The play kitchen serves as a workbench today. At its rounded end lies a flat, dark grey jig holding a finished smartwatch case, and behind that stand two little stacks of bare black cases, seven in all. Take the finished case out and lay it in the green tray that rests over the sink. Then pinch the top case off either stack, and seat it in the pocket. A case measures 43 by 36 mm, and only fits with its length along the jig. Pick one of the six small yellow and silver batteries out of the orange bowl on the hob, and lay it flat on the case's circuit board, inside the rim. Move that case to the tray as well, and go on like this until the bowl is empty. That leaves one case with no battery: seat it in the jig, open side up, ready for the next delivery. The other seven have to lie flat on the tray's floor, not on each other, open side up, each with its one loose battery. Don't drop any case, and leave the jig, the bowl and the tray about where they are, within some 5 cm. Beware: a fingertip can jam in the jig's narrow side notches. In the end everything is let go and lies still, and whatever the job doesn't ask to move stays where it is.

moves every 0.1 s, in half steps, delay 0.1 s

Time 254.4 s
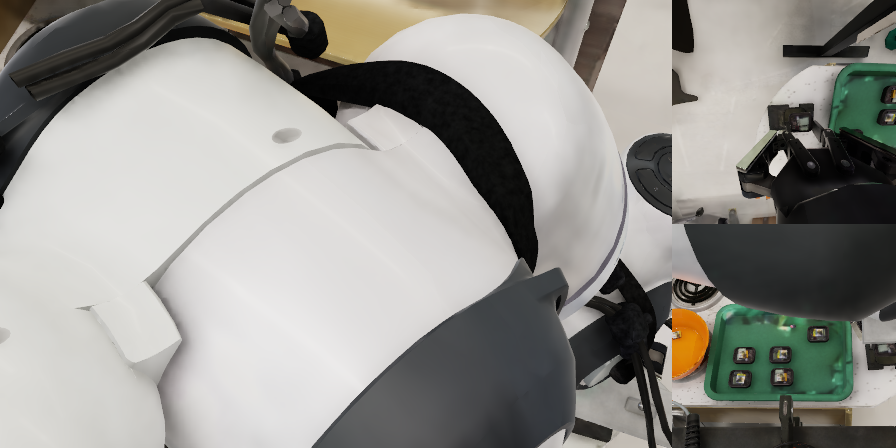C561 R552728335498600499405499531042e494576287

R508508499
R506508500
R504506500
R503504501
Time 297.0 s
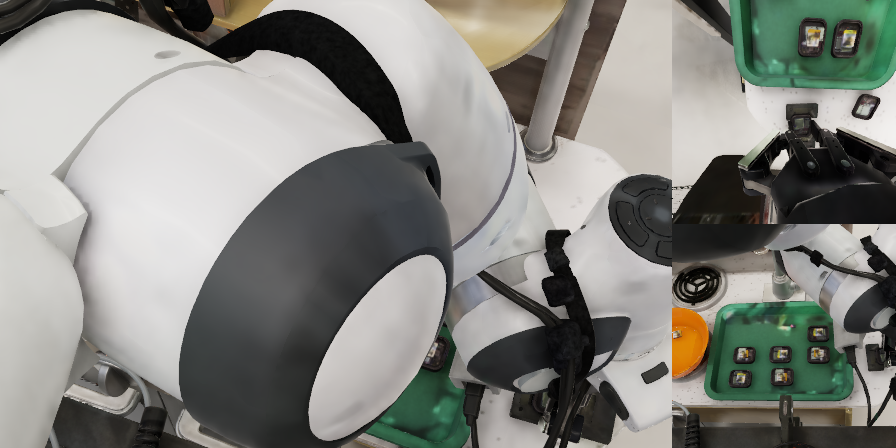C561 R553735332500600500530500595042e486583298

R490488491
R490478491
R488466490
R483452494
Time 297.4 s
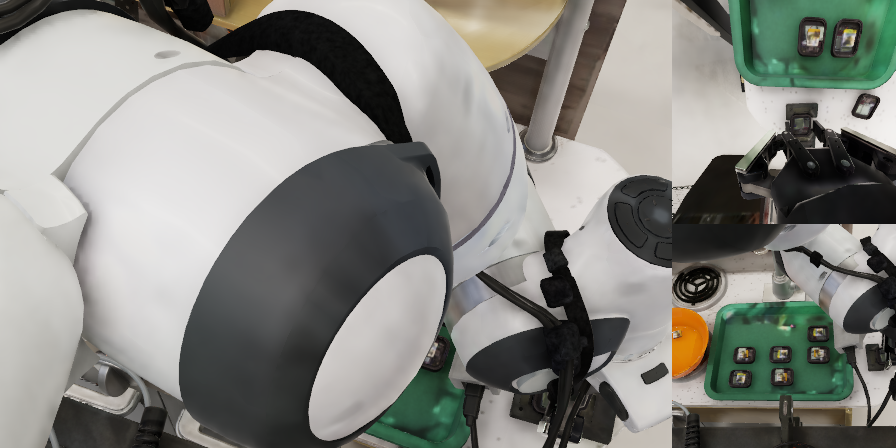C561 R553734332500600500530499595045e485581298

R475438497
R436430516498494501500
R396428531496486501500
R354436550494458496519
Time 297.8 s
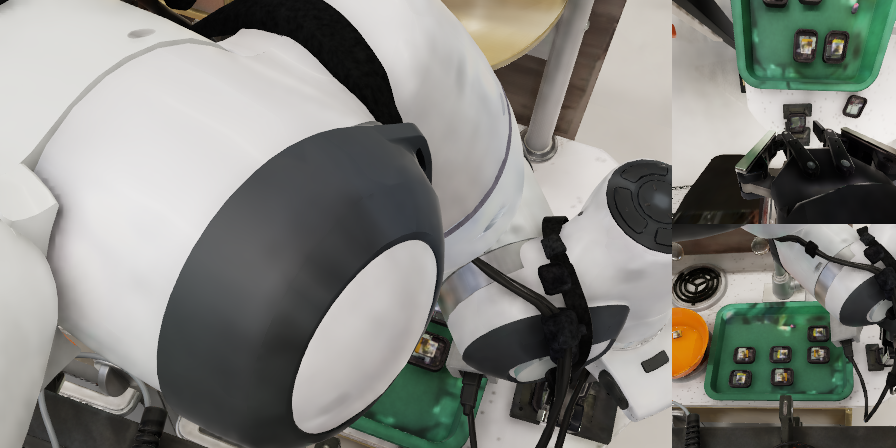C561 R547728337500600502526498596046e480576299

R328446560494434490519
R316454562494410485517
R314460556495398482508
R321460552498390484500
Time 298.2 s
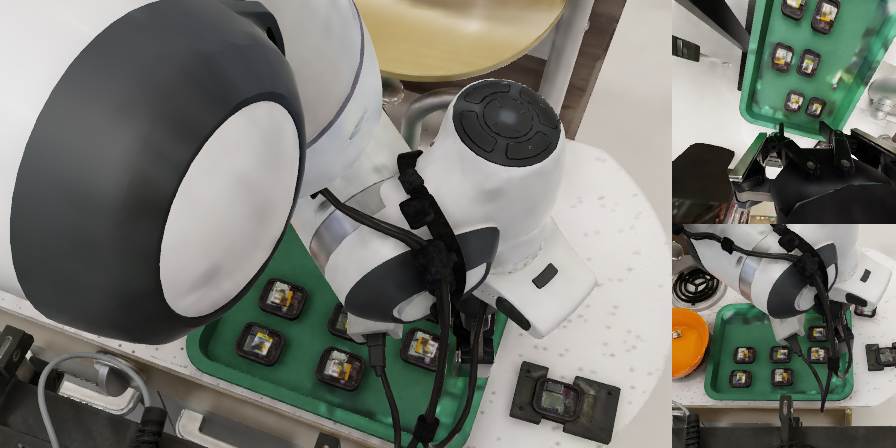C561 R521724351507600503484498599064e468569303

R327458551500388483500
R331456552502386484500
R334456553505386485500
R333458556508386486500
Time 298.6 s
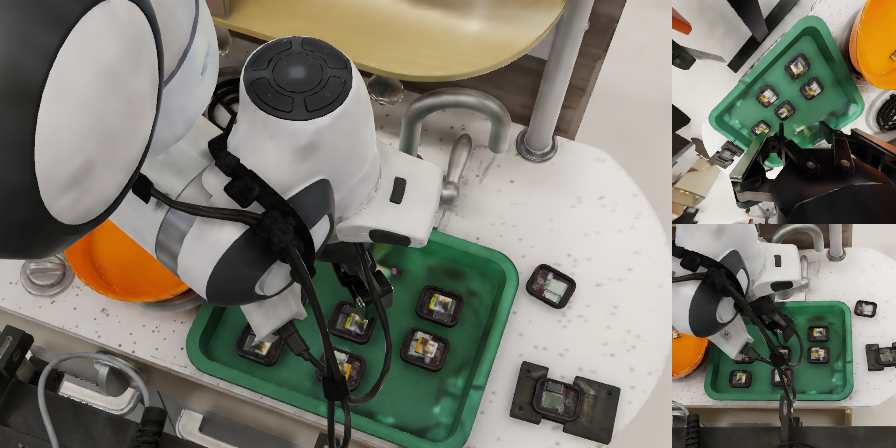C561 R495721363511599512433498574064e458565305

R335460557510386488500
R339462555509404490500
R344466556505422492500
R370482552502452495500
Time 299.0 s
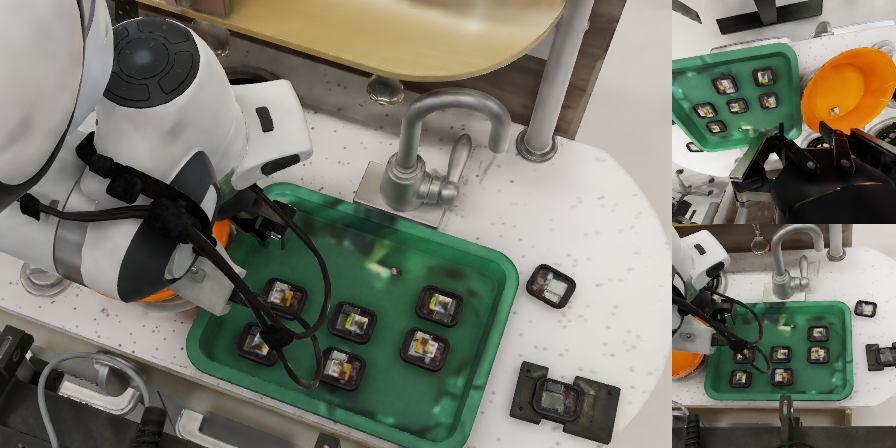C561 R473718373507597522408498539064e452563305

R392498552500472496500
R435512542499484496500
R473528530497492497500
R501530515
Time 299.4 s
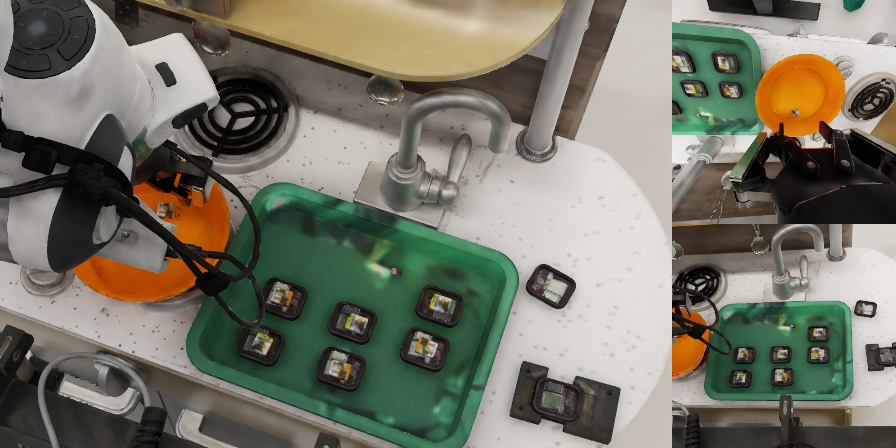C561 R458718381505597525404498527064e445564307

R512526504494502496500
R513518499495502498500
R508510499
R506508498
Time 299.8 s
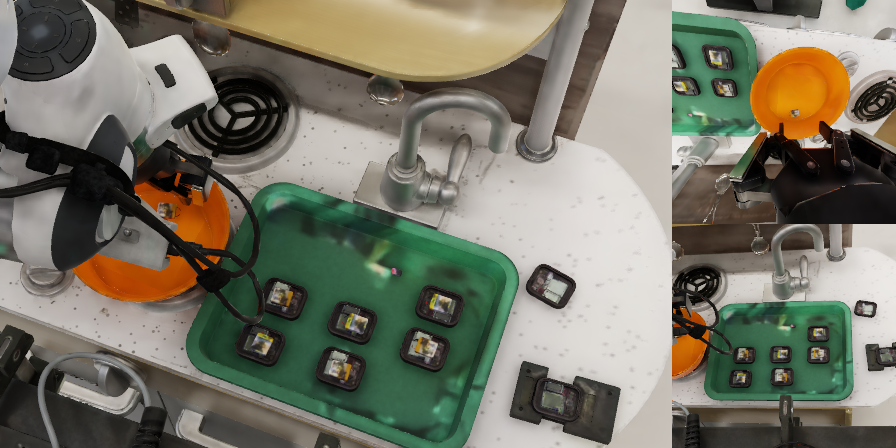C561 R459720381506597524404499527064e445567308

R505506496
R505506496
R502506495
R502504495
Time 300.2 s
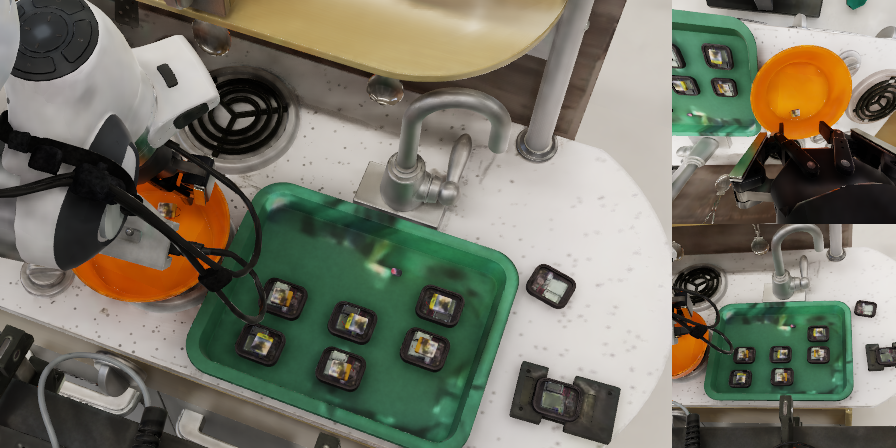C561 R459721381506597524404499527064e445567308

R501504497
R499502498
hold
hold
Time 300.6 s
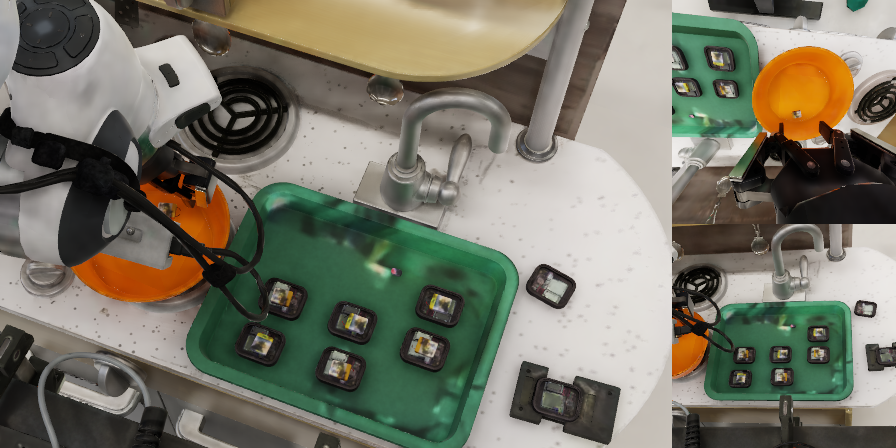C561 R460721381506597523404500528064e444567309

hold
hold
hold
hold
R503514507500500500466
